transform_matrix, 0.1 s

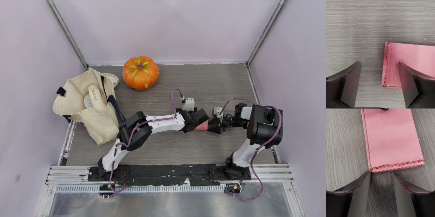R 256 -239 19, 19 86 -48, 98 -21 0, 40. L 289 -96 44, 72 2 -69, 3 -100 0, 65. Camera -168 12 962, 50 1 -87, -1 -100 -2
right matrix: 0.103 0.977 0.186 0.256 0.470 -0.212 0.857 -0.239 0.877 -0.001 -0.481 0.019; gripper: 0.040
left matrix: 0.694 0.028 0.719 0.289 0.016 -1.000 0.023 -0.096 0.719 -0.004 -0.695 0.044; gripper: 0.065

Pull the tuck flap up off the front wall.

right matrix: 0.104 0.979 0.176 0.254 0.465 -0.205 0.861 -0.239 0.879 -0.008 -0.477 0.020
left matrix: 0.713 0.010 0.702 0.286 -0.009 -1.000 0.024 -0.095 0.702 -0.023 -0.712 0.031
